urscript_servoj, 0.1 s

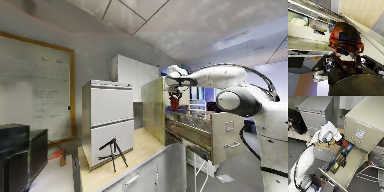R joints -2 5 -14 -70 -24 97 70, 585 -273 501, 25 -49 -84, 97 11 22, 58. Camera 49 521 540, 81 -59 2, -59 -81 -3
servoj([-0.0332, 0.0853, -0.2418, -1.2180, -0.4124, 1.6854, 1.2218])
rq_move(78)

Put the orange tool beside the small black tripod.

servoj([0.0422, 0.1310, -0.1825, -1.1625, -0.4460, 1.6540, 1.2947])
rq_move(201)
